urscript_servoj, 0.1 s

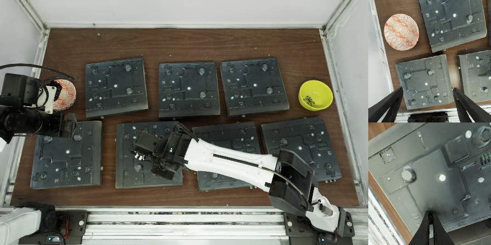R joints 70 132 110 -56 -1 -1, 172 70 51, 7 21 -98, 94 -34 -1, 4. L joints -8 72 62 -61 0 0, 265 362 162, 32 -4 -95, -13 -99 0, 88. Camera -1 6 861, 36 0 -93, 0 -100 0
servoj([1.2151, 2.2961, 1.9250, -0.9721, -0.0205, -0.0090]) # right
rq_move(243) # right
servoj([-0.1433, 1.2504, 1.0743, -1.0616, -0.0042, 0.0008]) # left
rq_move(1) # left

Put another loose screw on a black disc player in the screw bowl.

servoj([1.2177, 2.2844, 2.0552, -1.0948, -0.0135, 0.0010]) # right
rq_move(255) # right
rq_move(0) # left
